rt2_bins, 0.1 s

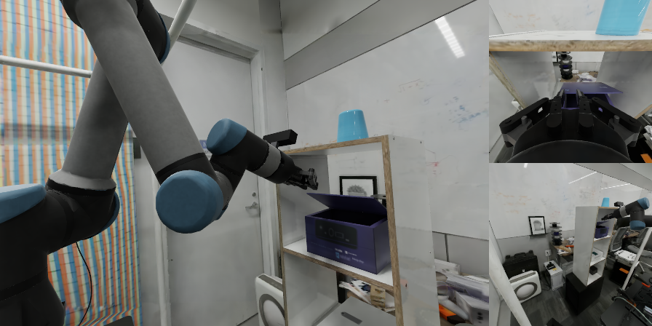R 591 -105 199, 91 4 -42, 5 -100 0, 26. Camera 142 -458 254, 57 82 3, 82 -57 -7

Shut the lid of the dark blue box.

0 135 127 123 128 128 128 177
